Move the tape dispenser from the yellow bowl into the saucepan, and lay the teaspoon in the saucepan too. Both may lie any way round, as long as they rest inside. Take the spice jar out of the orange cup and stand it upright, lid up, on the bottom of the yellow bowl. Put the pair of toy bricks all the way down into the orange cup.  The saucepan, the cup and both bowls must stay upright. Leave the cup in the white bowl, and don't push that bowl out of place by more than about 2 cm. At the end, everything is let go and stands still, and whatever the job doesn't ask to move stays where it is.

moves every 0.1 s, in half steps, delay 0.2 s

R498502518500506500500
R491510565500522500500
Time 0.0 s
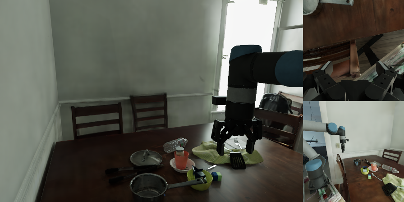C513 R565570379501600497599499516085

R486522631502544500500
R488542694502564500500
R502568735502578500500
R524594754502584500500
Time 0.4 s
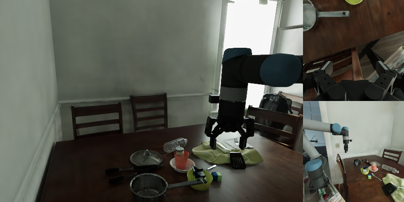C513 R562573399500600498600500493085

R545612748502584500500
R558618719502576500500
R557606671500562500500
R543576607500540500500
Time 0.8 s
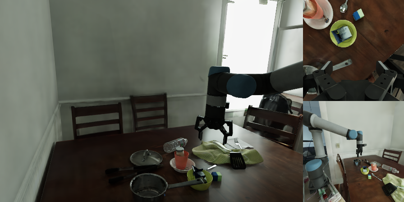C513 R567589439500600500587500450085

R521536546498518500500
R507510509
hold
hold
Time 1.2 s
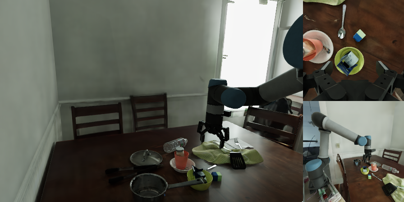C513 R574601457500600500573500431085

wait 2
R504522517500502500500
R513572564500508500500
R528638614500514500500
R540686637500520500500
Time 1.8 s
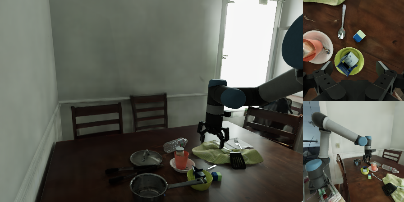C513 R574605461500600500572500430085

R546692621500518500500
R534646580500514500500
R518574536
R505520509
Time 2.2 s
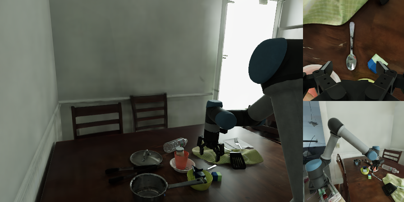C513 R581633480500600500565500424085

hold
hold
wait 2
R500504500500500500460
R500510500500500500460
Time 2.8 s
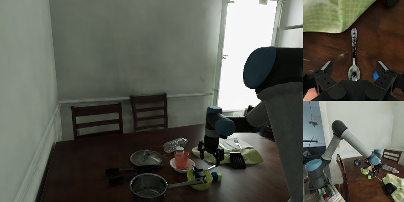C513 R582639483500600500563500422085

R500514500500500500460
R500516498500500500464
R500514498500500500478
R500514496500500500489
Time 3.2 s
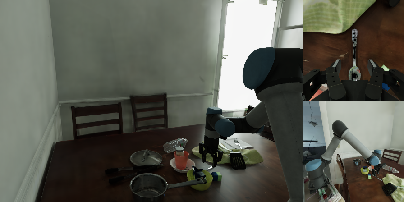C513 R582640483500600500563500422048

R500512498
R500512496
R500512498
R500512498
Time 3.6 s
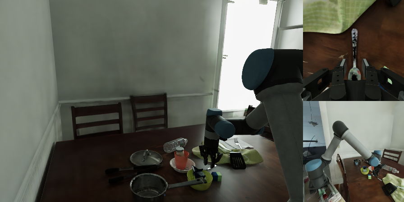C513 R582642483500600500563501422032

R500512498
R500510498
R500510498
R500510498
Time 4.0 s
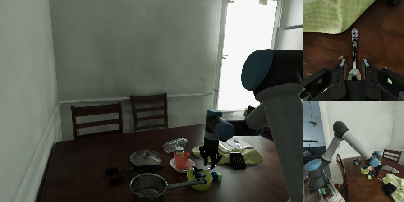C513 R582643483500600500563501422032

R500510496
R500510496
R500510496
R500510498
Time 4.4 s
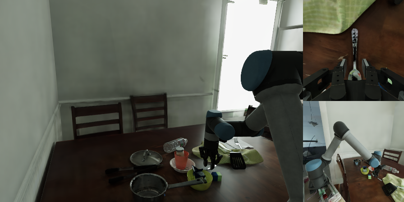C513 R582644483500600501563501422032

R500510498
R500510498
R500508498
R500506498
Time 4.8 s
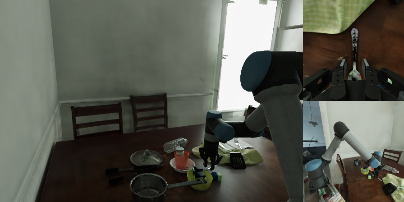C513 R582645483500600500563501422032

R500504498
R500504498
R500504498
hold
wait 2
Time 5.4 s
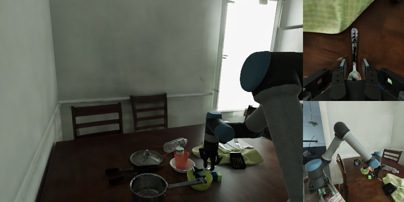C513 R582646483500600500563500422032

hold
R500500500500500500468
R500498500500500500468
R500498500500500500470
R500498500500500500485
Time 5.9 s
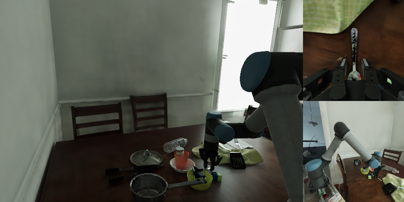C513 R582646483500600500563500422015

R500498500500500500493
R500498500500500500493
R500486500500500500493
R500474500
R500464500
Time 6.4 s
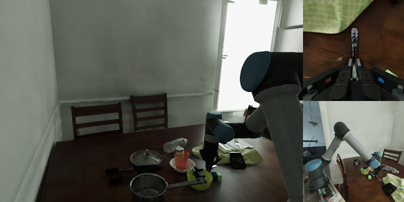C513 R582646483500600500563500422007

R500462502
R500462502
R500460504
R500468504
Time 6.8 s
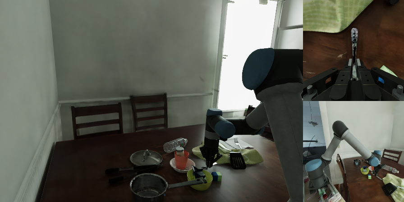C513 R582640483500600500563500422007

R499466506
R500466504
R500458504
R500460504
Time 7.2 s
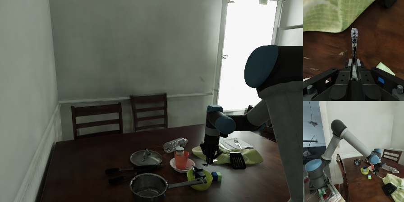C513 R582635483500600499563500422007

R500458504
R500460504
R500466504
R500466504
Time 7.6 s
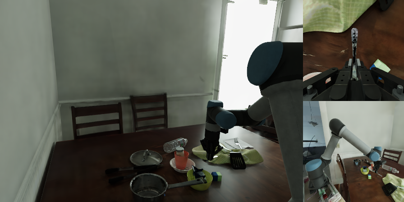C513 R582629483500600499563500422007

R500464504
R500458504
R500458504
R500458504
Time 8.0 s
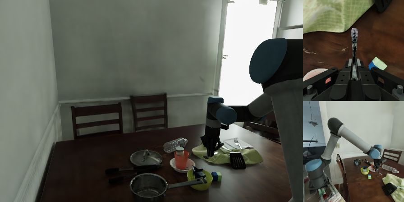C513 R582624483500600499563500422007

R500460504
R500466504
R500478502
R500488502
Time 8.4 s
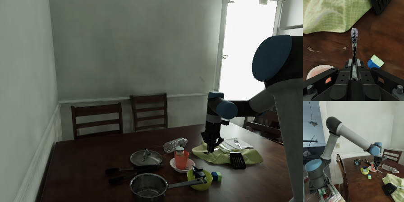C513 R582619483500600499563500422007

R500492502
R500494504
R500494504
R500496502
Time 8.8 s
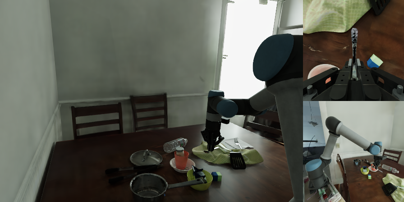C513 R582617483500600500563500422007

hold
hold
hold
hold
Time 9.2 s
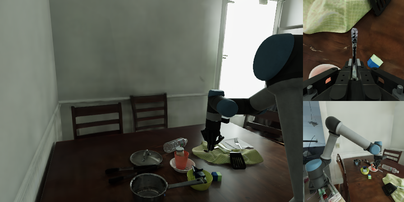C513 R582617483500600500563500422007

R471500491498494502493
R395502465493482507493
R297502421484466514493
R216504368476452520493
R300504397482466514493
R291504366480462514493
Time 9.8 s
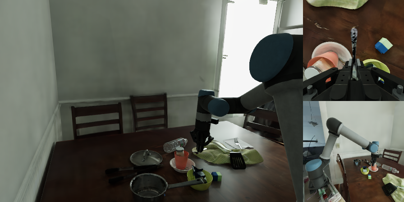C513 R553617471493599492575500434007

R281500326476458516493
R305500345479464512493
R341498345481468510493
R368498354483472506493
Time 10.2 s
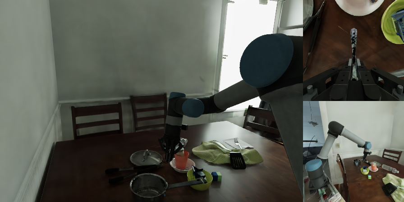C513 R514616444487596476589501455007

R369496348481470508493
R443502428490488503493
R486506478
R498508496
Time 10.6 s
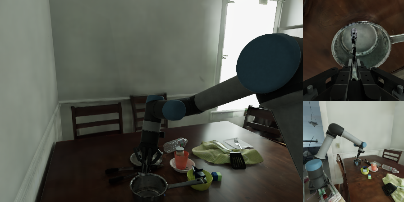C513 R496614424488594467594501467007

R498506496
R500506498
R500506498
R500506498
R500504498
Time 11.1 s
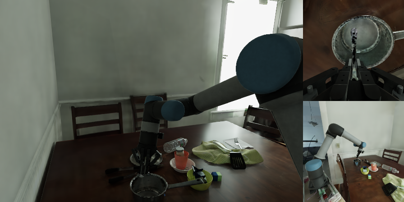C513 R495615423488593466594501467007

hold
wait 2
R502510496
R507518495
R507528495
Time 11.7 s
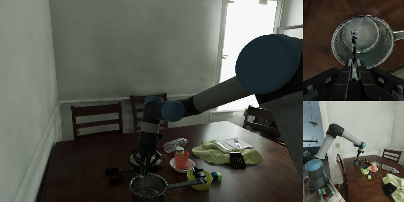C513 R496615422488593466595501467007

R504530498
R502534502
R502534502
R502534502
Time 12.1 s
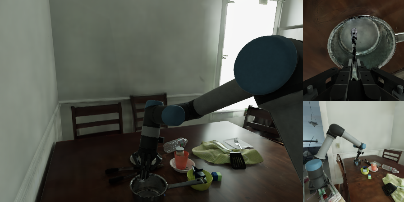C513 R496620422488593466595500467007

R502530502
R502526502
R502516502
R502516500
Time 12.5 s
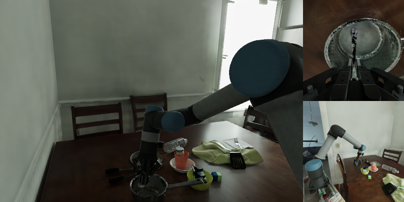C513 R496626422488593466595500468007

R502516502
R502520502
R502518502
R502516502
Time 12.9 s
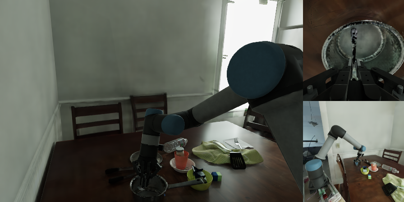C513 R496629422488593466595500468007

R502516502
R502514502
R502512502
R502510502
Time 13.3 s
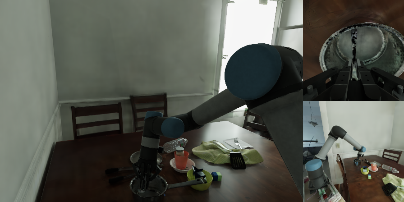C513 R496631422488593466595500468007

R502510502
R502510502
R502508502
R502508502
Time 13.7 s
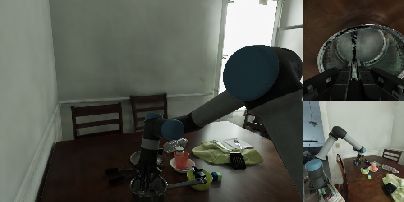C513 R496633422488593466595500468007

R502506502
R502508502
R502506502
R502508502
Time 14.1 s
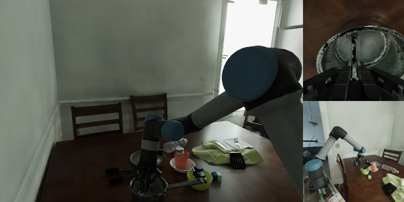C513 R496634422488593466595500468007

R502506502
R502506500
R502506500
R502506502
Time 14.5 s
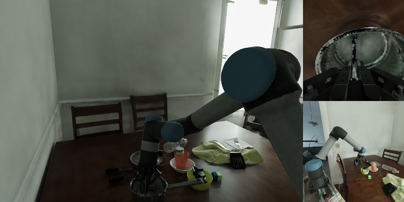C513 R496635422488593466595500468007

R502506502
R502506502
R502504502
hold
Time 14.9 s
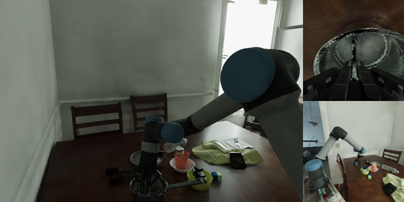C513 R496636421488593466595500468007

hold
hold
R500500502500500500516
R500498502500500500516
R500498502500500500516
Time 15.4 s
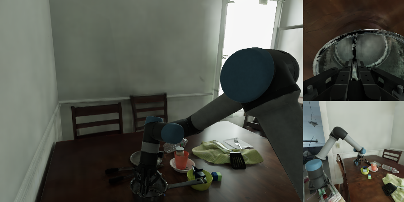C513 R496637422488593466595500467007

R500498500500500500506
R500486500
R500474500
R500464502
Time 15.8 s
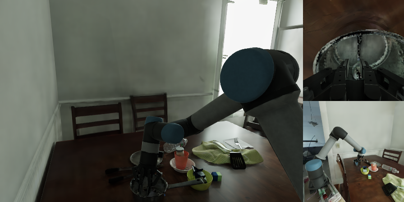C513 R496637422488593466595500468023

R500462502
R500462502
R498462502
R498460502
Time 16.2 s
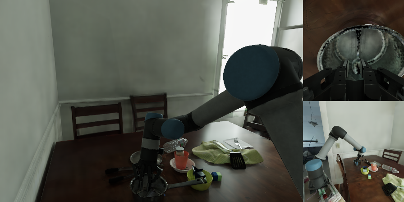C513 R497632421488593465595500468023

R498458504
R498458502
R498462502
R498470502502500500540
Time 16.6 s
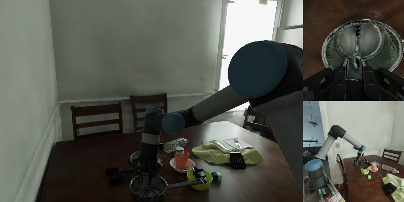C513 R497625422488593465595500468023

R498476502502500500540
R498484502502500500540
R498488500502500500536
R498492500500500500524
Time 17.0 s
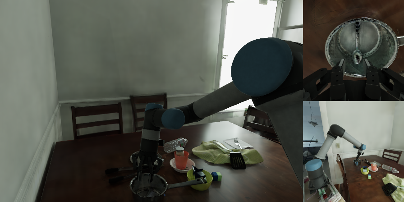C513 R497622422488593466595500467048

R498492500500500500512
R498492500
R498494500
R498496500
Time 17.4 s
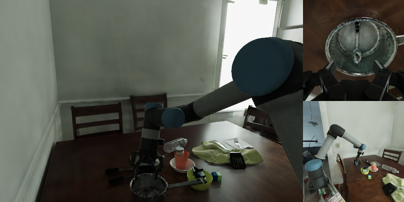C513 R497622422489593466595500467072

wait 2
R504498504502502500500
R520500518502512496500
R546504537505526490500
R575506554508542485500
R598506566512554483500
